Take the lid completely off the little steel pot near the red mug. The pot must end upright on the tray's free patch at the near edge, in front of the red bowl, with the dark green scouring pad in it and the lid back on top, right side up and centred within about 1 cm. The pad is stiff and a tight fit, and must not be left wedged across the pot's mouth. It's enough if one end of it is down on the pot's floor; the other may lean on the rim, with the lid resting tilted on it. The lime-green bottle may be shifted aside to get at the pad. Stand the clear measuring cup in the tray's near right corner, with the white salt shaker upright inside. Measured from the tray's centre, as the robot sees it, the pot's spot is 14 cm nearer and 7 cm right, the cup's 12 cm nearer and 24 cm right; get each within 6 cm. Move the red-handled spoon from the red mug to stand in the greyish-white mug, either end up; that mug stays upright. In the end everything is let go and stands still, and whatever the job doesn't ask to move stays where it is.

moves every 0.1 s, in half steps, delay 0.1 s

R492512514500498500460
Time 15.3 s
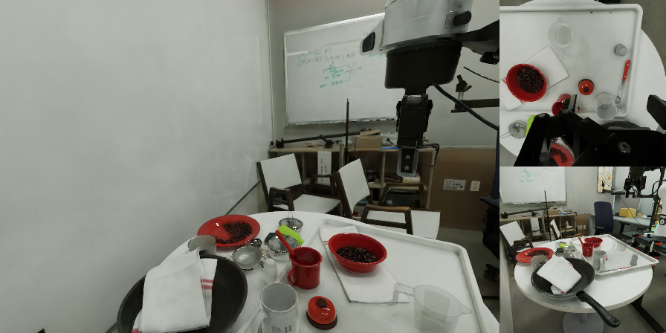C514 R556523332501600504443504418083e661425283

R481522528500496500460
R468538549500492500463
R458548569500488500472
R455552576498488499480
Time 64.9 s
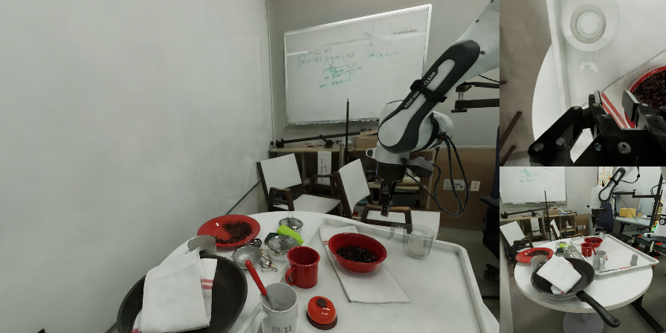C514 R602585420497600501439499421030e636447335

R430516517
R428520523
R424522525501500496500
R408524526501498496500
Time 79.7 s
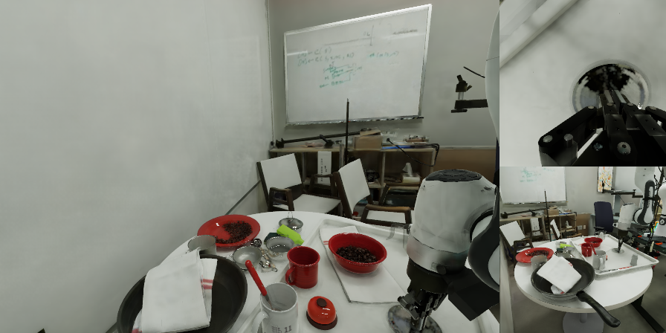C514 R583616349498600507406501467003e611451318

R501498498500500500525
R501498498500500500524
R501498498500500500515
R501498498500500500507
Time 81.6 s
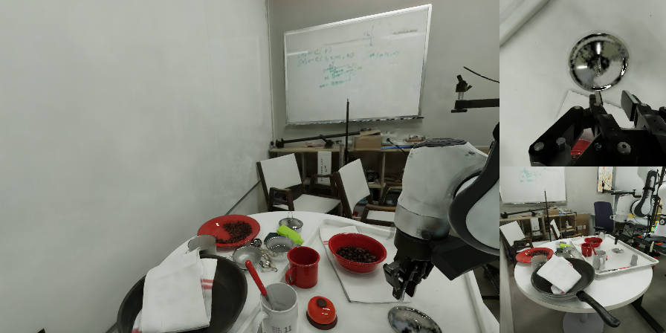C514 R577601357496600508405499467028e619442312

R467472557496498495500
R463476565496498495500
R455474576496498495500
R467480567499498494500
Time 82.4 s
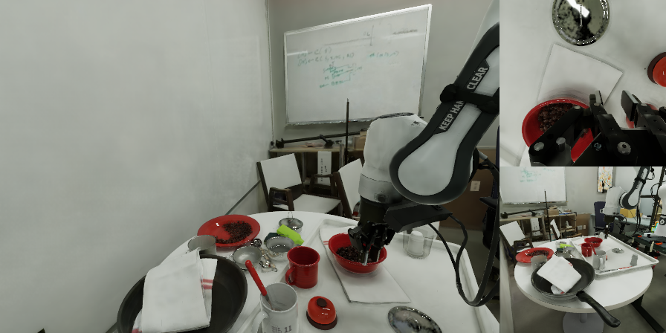C514 R565590373495600506405497468028e621441314

R462504577496500495500
R456508575494500495500
R446510582492502497500
R455512566494500498500
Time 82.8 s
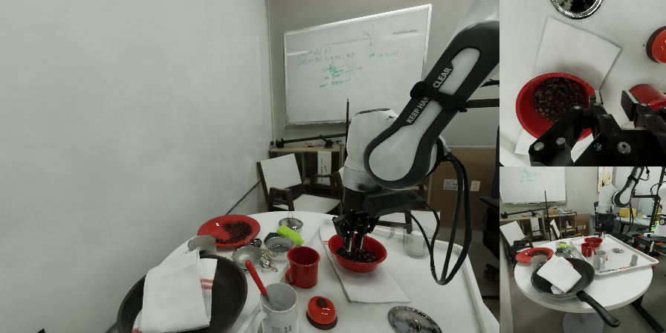C514 R559588383494600506405497468028e619444317

R454516571493502500500
R452518574491502498500
R443516582490502500500
R454516568491502498500
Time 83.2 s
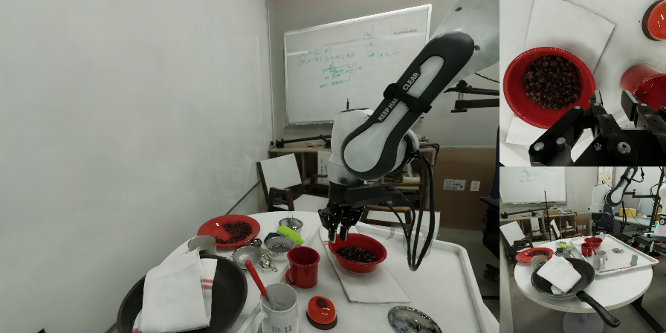C514 R553588392493600504405495469028e617449322

R451518571492502501500
R449520574492502501500
R441520581490504500500
R455520566491502498500
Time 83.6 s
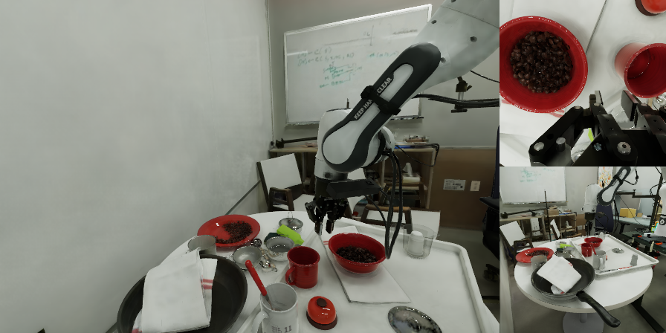C514 R546587402491600502405492471028e614455328

R453530569493502500500
R449538571493502500500
R444546578493502500500
R456542565493502500500
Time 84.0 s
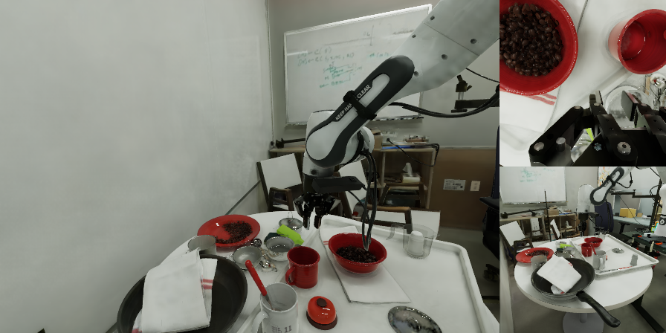C514 R540588411490599500404490472028e611463333

R460552560494502498500
R465556553494500498500
R468556549
R471554545
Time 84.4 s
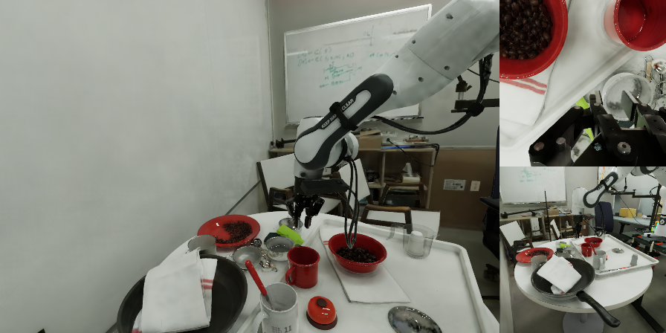C514 R534593419489599499404489473028e609473338

R475548539
R483538530
R486534522
R490530517
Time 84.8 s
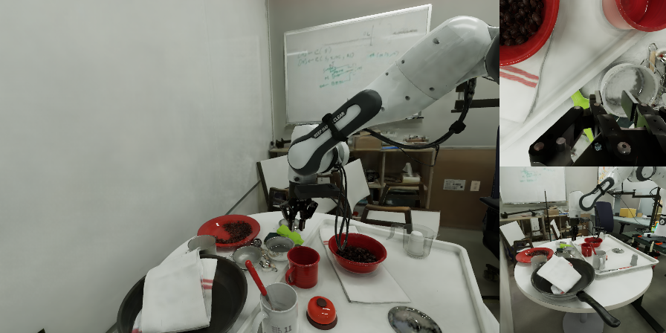C514 R531598424489599498405489472028e607482341

R492528517
R494530515
R495530516
R495530516
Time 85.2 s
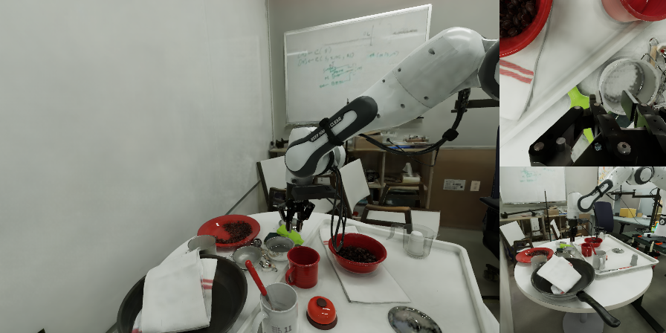C514 R529599426488599498405488472028e606486343

R498526513
R500524507
R502520504496502495500
R504518501496502495500
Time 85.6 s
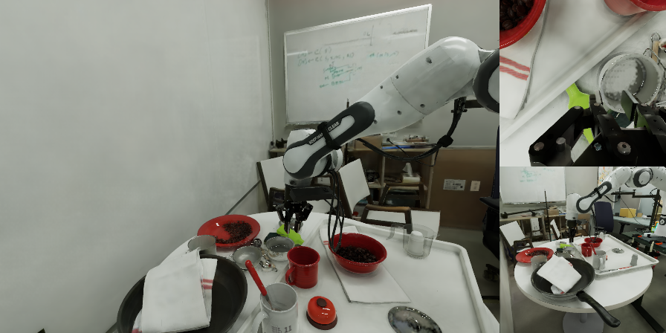C514 R528601427488599498405488472028e606490344

R506516499496502495500
R507514500496502495500
R507514500
R505510504
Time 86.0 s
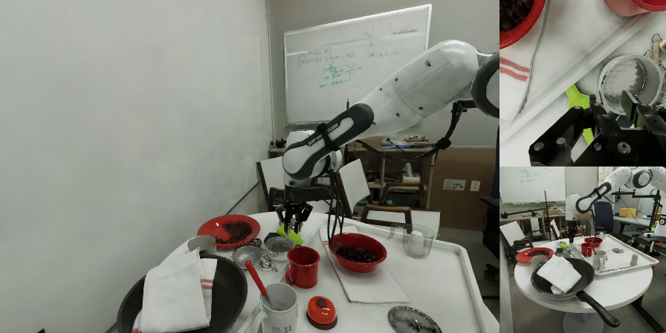C514 R528602427489599497405489472028e606492344

R503506502
hold
hold
R503496500
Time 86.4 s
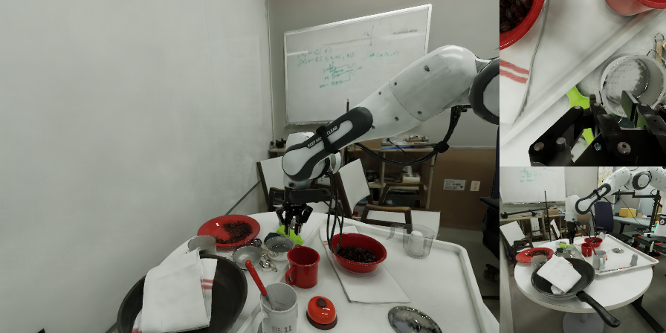C514 R528603427490599496404489473028e606494344

R503498500
hold
hold
hold
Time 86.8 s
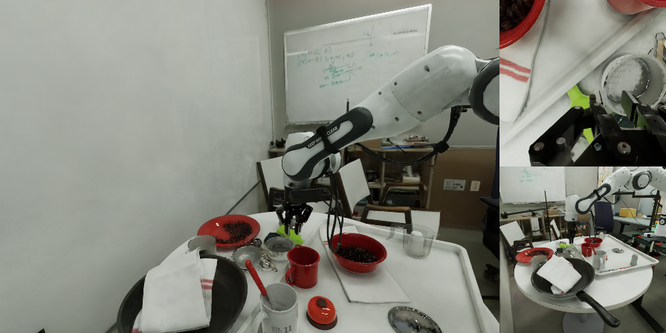C514 R528603428490599497404490473028e606494344

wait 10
R503510500
R503524500
R503536500500498500500
R502544501
R498546503502496501500
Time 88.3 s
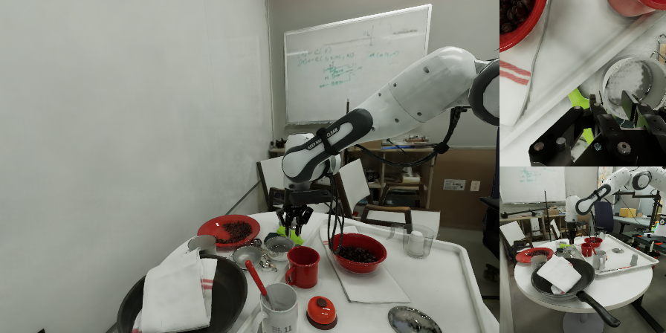C514 R529605427491600496404490473028e606494344

R494544508503494502500
R490538513505494504500
R485532516505494506500
R484528518505494506500
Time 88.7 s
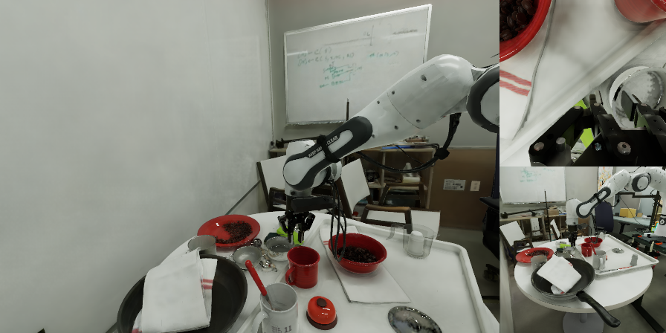C514 R531610425493600495404492473028e605497345

R483526520505494506500
R484524518505494506500
R487522518505494506500
R488520516504496505500
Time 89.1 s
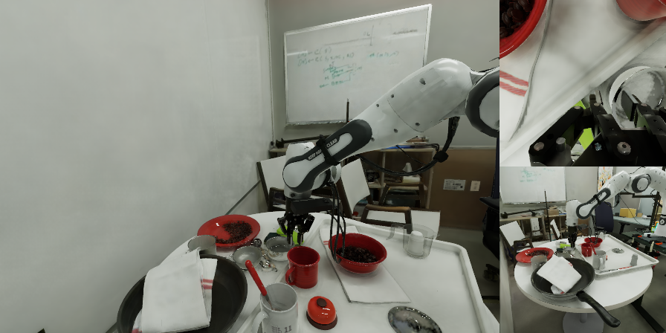C514 R530612425493600495404491472028e605498345

R488518516504496505500
R490516517504496505500
R490514517504496505500
R491512516504496505472
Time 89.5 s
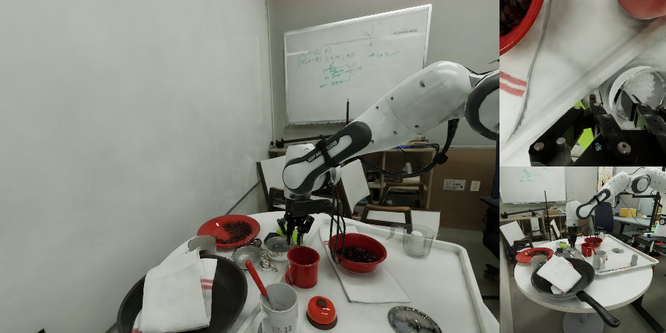C514 R530613426492600495405491471028e605499345

R492508514502498504472
R494502508502498504475
R495498504500500503483
R497496500500500500492
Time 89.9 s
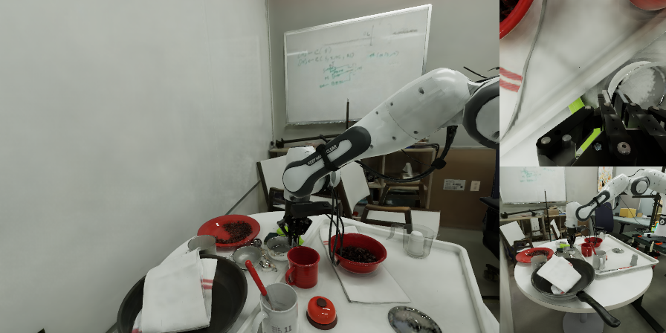C514 R529614427491600497405490470008e605502345

R500496497500500500492
R500498497500500500492
R501498496
R501498496
R502498497
hold
R502478497
R502458497
R502418497
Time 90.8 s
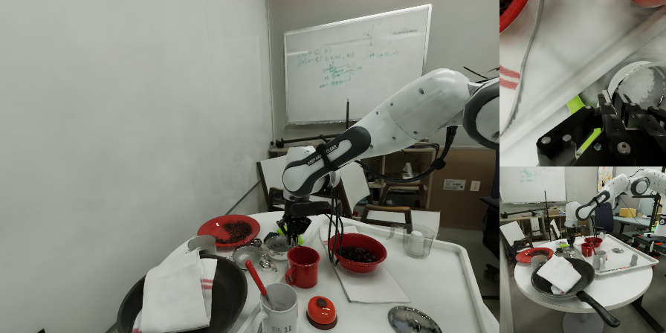C514 R528614428490599497405489470008e606502345

R505382494
R523360480
R545350464495500494492
R575386444493500492492
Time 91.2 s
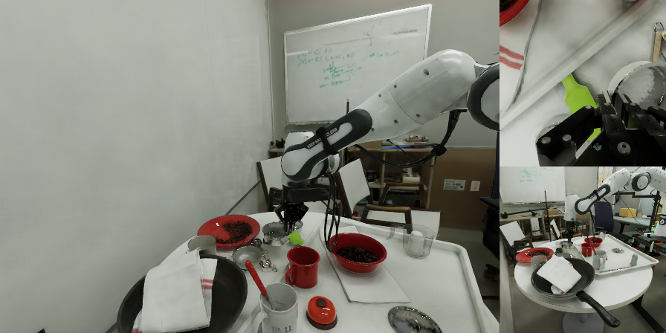C514 R526600431487599500406487470008e606494345

R599424429492500491492
R616460422493500492492
R624484423495500494492
R625492424
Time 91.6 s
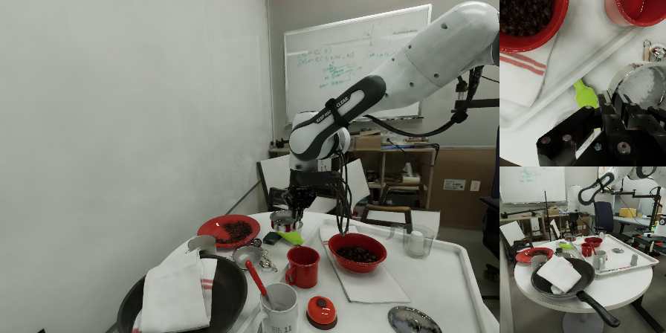C514 R534589425489599498405488470008e610476341

R622492424
R617488425
R614484426
R611482426
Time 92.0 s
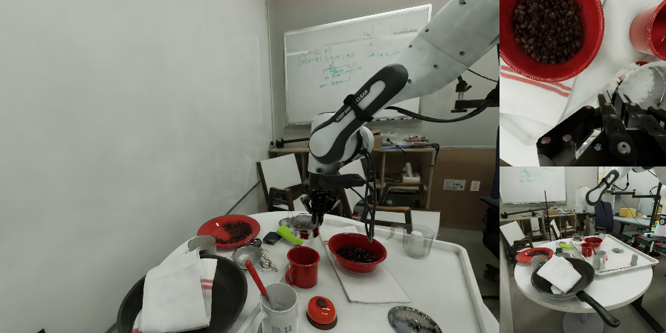C514 R549590417491600497405490469008e615464338

R608480426
R606480430
R605480431
R602482432
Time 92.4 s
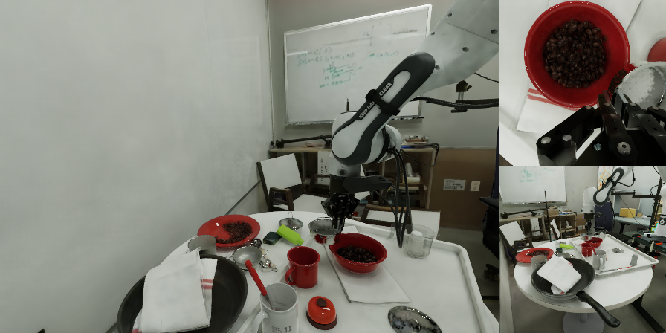C514 R563590409492600497405491469008e621455334

R601482433
R601482433
R599480435
R598480436
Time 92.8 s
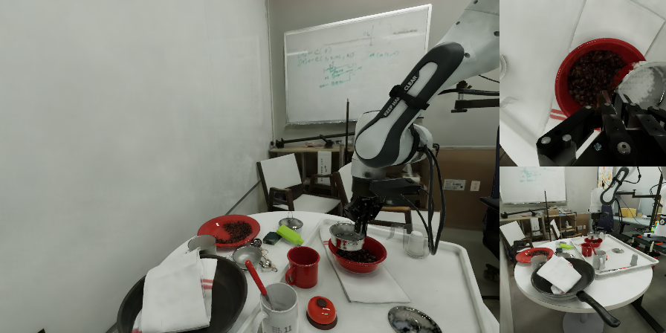C514 R577591401492600496405491469008e627448330

R597480438
R594480438
R594482438
R593482440
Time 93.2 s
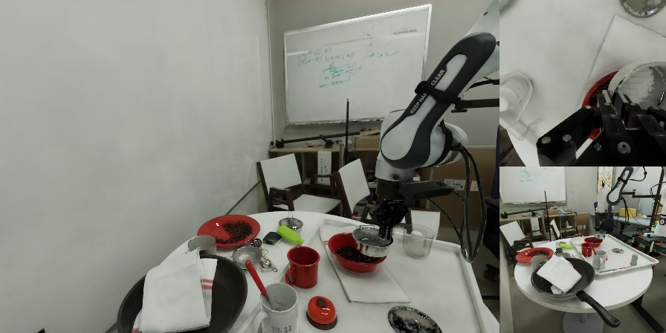C514 R590591394492600496405491469008e632442326

R590490440
R588496444502504504492
R587504445502504504492
R579520449
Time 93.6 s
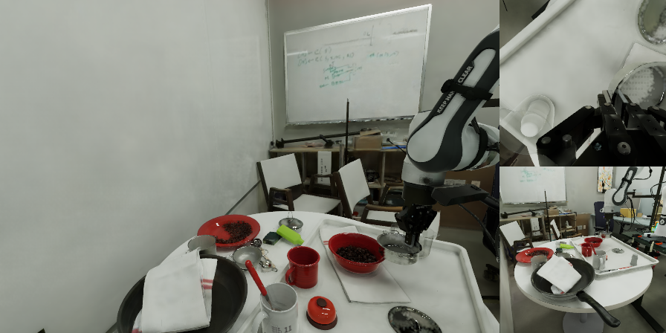C514 R604592386492600496405491469008e638438323

R574532455
R569542459
R548530473
R539540482
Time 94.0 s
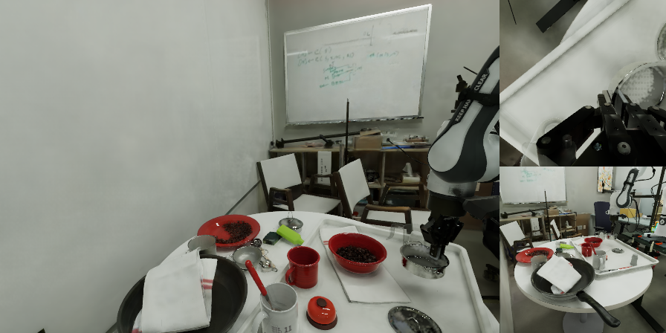C514 R615597379491600496405490469008e640438324

R528542489
R526546492
R525546494
R522540497
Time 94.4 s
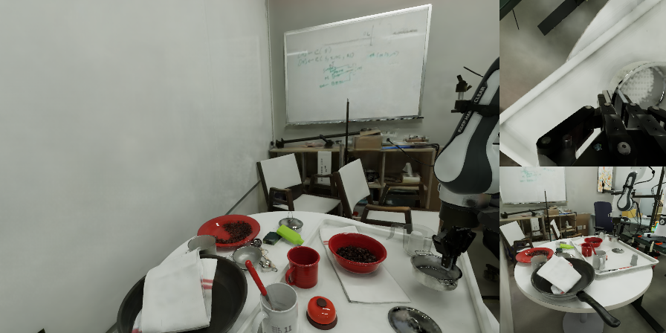C514 R619603375491600496406490469008e641440328

R516528499
R508524503
R502520507
R498520509
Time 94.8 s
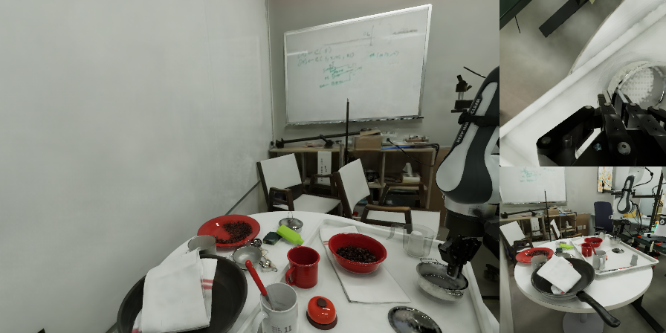C514 R622608374491600496406490468008e642443333

R500522510
R499524512
R499524514
R498518516
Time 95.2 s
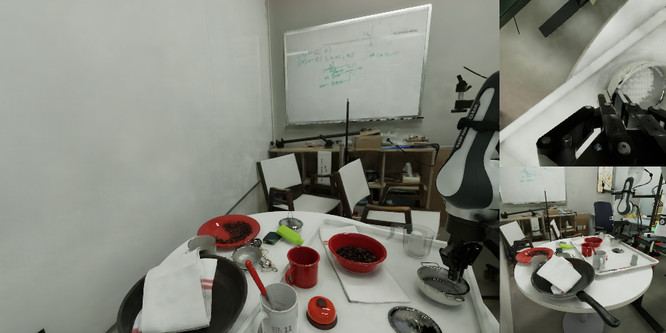C514 R622610373491600496406491468008e642445335

R498512516
R498508516
R498504516
R498504516
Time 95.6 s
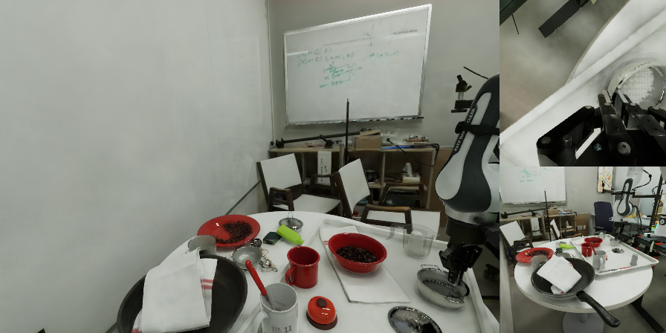C514 R622612373491600496406491468008e642446337

R498502516
R498504513
R498504509
R499504504
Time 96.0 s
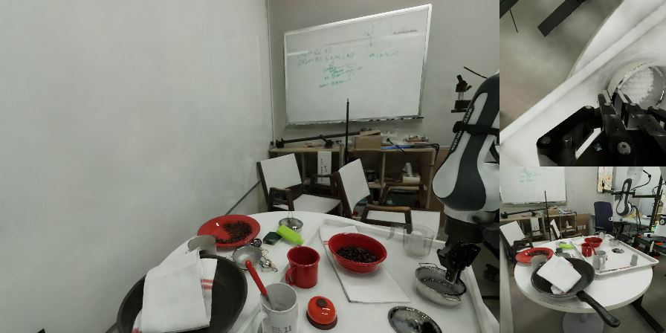C514 R622612375491599497405490470008e642447337

hold
hold
hold
hold
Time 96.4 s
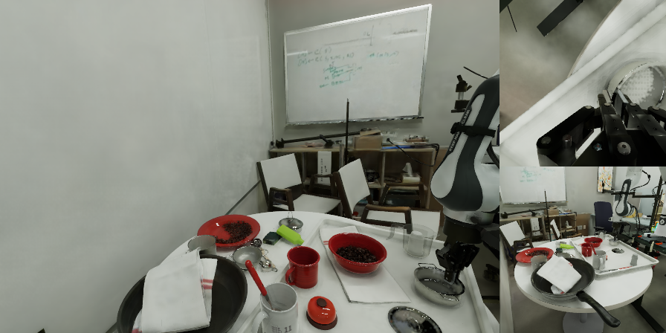C514 R622612375490599496405490470008e642447338

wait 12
R500498497500500500520
R500498497500500500520
R500498497500500500520
R501498498500500500511
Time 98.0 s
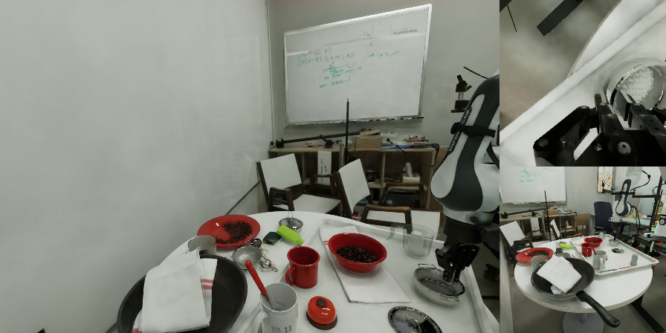C514 R622612375490599496405490470020e642447338

hold
hold
hold
hold
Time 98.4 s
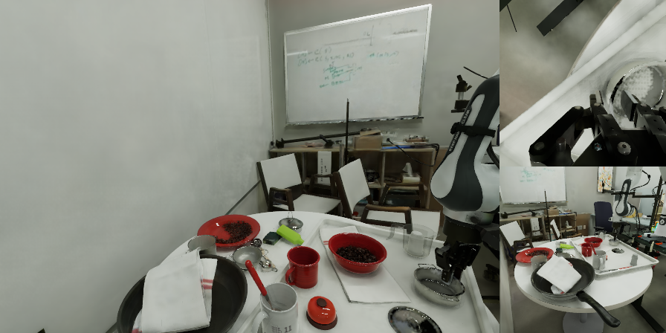C514 R622612375490599496405490470027e642447338

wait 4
R500476500
R499454502
R470432520500500500527
R442418534498500499527
R419426544497500500525
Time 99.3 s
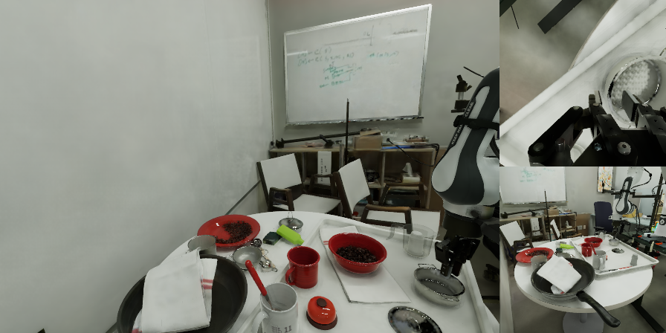C514 R621607377490599498405490470034e642444334

R409444551497500500517
R412464556496500499509
R439486547
R444496551498500496500
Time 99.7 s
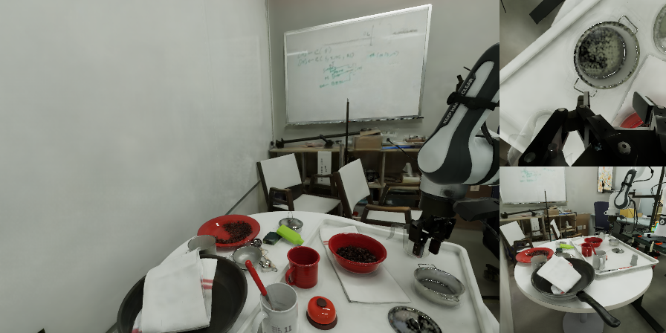C514 R607597383488599499406488469055e638440326

R441502555500498497500
R431504561502496497500
R441512551501496496500
R439516554504492495500
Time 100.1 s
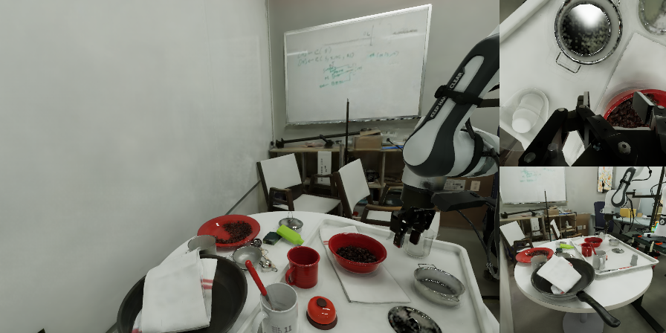C514 R598593390487599501406488467055e636440326

R435520559507488498500
R427520567511486498500
R441522558508488499500
R436524562514484501500
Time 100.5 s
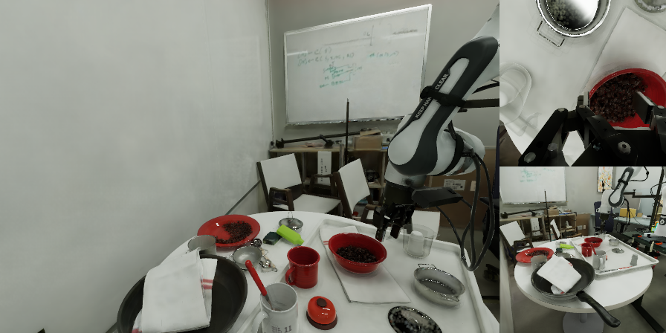C514 R589592396485599505408488462055e633443327

R429528564519480502500
R420528570523476502500
R413530572525474504500
R412532574525474504500
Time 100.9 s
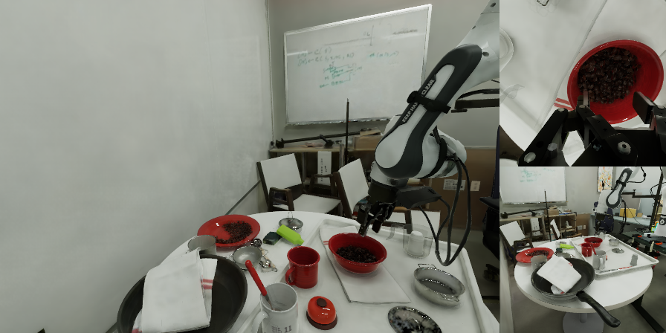C514 R580592404481597513412490453055e630446330

R411532575525474504500
R411534575525474504500
R409534577525474504500
R408536576524474505500
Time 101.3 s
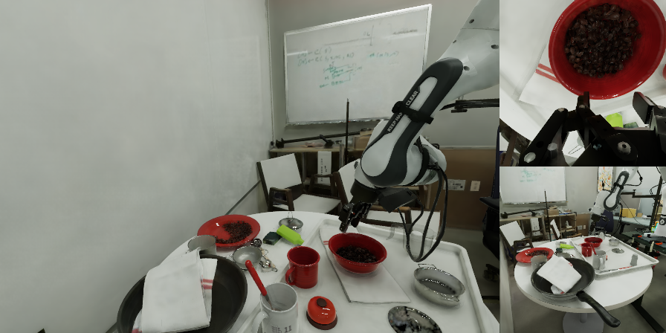C514 R568592412476594523419493442055e626452334

R430536560518480503500
R431542558515482504500
R429546561513484502500
R420548570513484502500
